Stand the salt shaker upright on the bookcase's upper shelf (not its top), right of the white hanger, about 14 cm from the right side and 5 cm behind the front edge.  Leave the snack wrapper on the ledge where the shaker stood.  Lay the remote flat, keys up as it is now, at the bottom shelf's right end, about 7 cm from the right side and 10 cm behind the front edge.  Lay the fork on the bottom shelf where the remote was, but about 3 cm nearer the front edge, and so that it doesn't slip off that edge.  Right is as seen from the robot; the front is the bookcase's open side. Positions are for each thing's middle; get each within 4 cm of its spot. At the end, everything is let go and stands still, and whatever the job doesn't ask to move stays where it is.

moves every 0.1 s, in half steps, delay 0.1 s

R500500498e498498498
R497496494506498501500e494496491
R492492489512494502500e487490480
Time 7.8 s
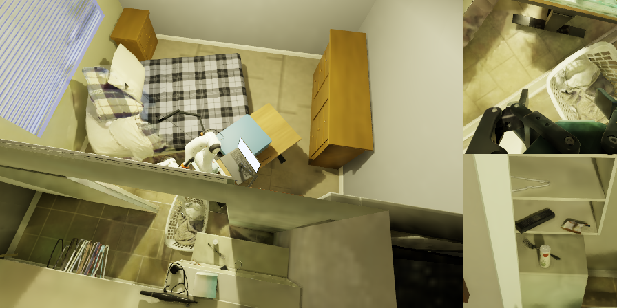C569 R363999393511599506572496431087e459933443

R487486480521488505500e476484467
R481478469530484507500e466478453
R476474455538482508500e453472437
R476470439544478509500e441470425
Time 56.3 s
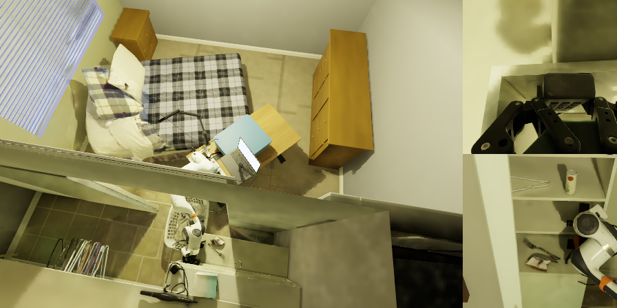C569 R420987199479565427596501472051e400969358

R512500496498494500517
R509498494498494500511
R507496495
R505496493
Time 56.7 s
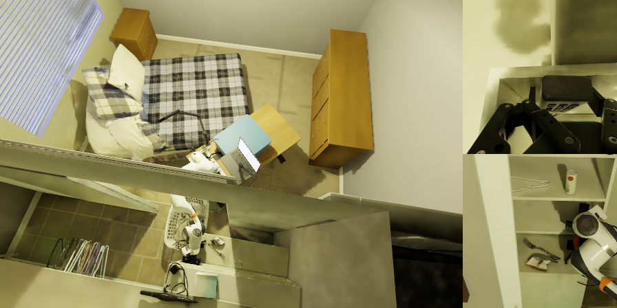C569 R421988199479565427596501473068e399969358

R505496493
R505496493
R503496493
R501496494
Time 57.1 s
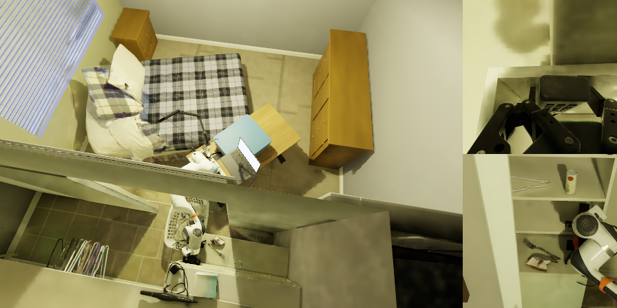C569 R421988199480565427597501474068e399969358

R499496494
R497496496
R497496496
R499496496
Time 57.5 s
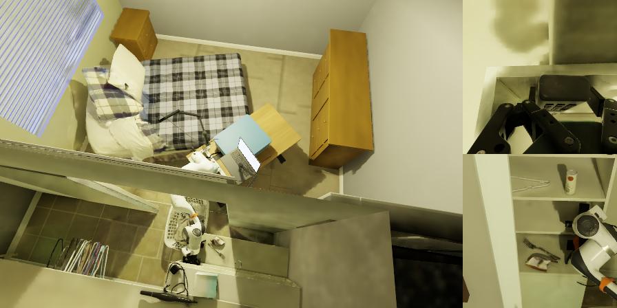C569 R421988199481565426597501475068e399969358

hold
hold
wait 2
R505480517
R510464537
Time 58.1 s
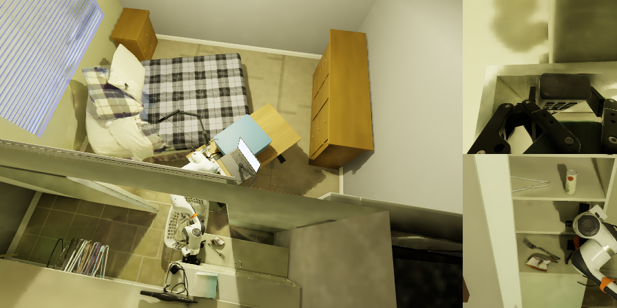C569 R421987199481564426597500475068e398969358

R534446571504488501500
R552438605509476503500
R578458615515454508491
R592486613522438513491
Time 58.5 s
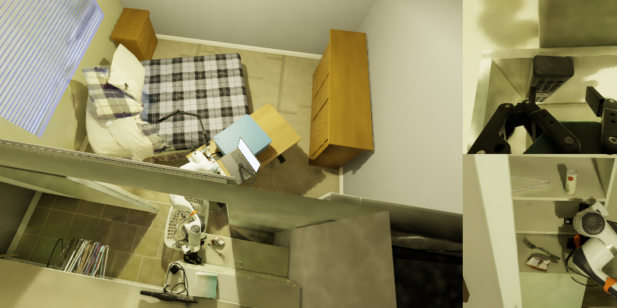C569 R429976206492564423599497488066e395967362

R604516600525426516487
R610532589527420514494
R617536582526416512490
R618534578526414508495
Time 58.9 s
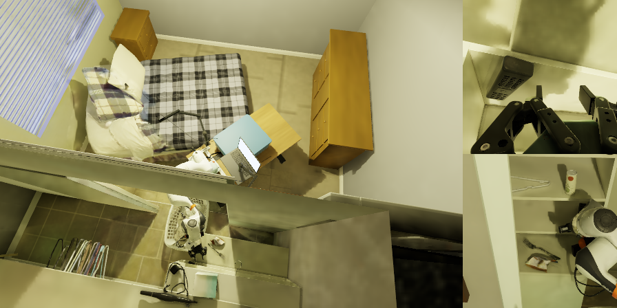C569 R442975216512570430598504521052e390966366

R620530573526414508490
R623526571525414506494
R609520559523424506491
R595514549521434505500
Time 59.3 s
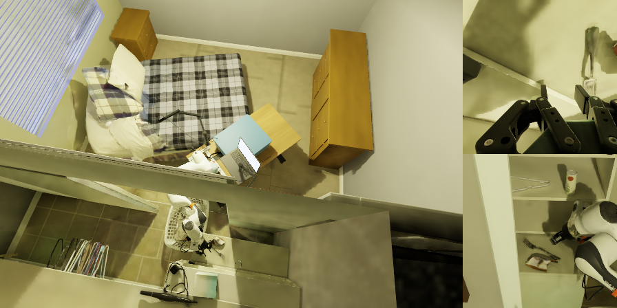C569 R460979227536579450578504563041e391970363

R562510534514456502500
R536504522510476500500
R515502516508488501500
R505502515508494501500
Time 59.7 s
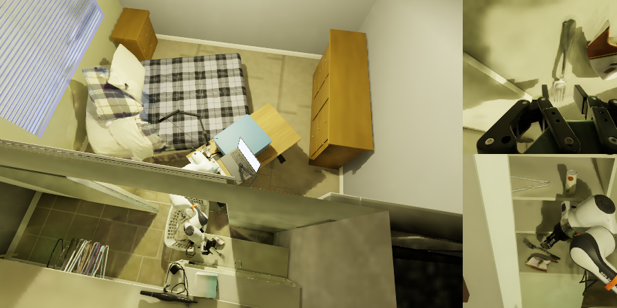C569 R467980230543581459566502575038e395973358

R505502517508496501500
R507502517508496501500
R508500513506498501500
R505500507
